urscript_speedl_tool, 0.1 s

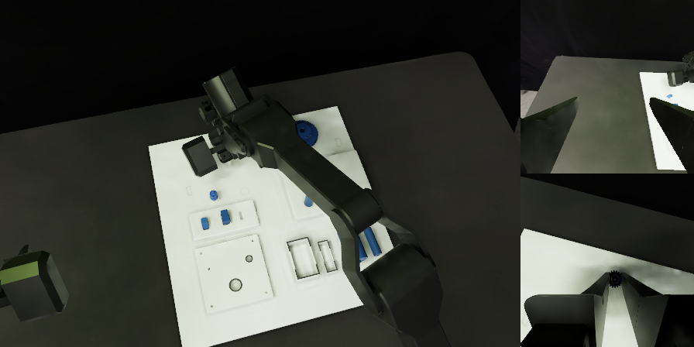R -52 727 429, -26 85 46, 87 -1 50, 12. L -294 478 124, -20 64 74, 96 -1 27, 85. Camera 760, 1 90 44, 100 -1 0

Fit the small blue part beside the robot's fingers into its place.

speedl(in_tool([-0.005, 0.004, 0.000, 0.02, 0.00, 0.08]), a=5) # right
rq_move(181) # right
speedl(in_tool([0.000, 0.000, 0.000, 0.00, 0.00, 0.00]), a=5) # left
rq_move(2) # left
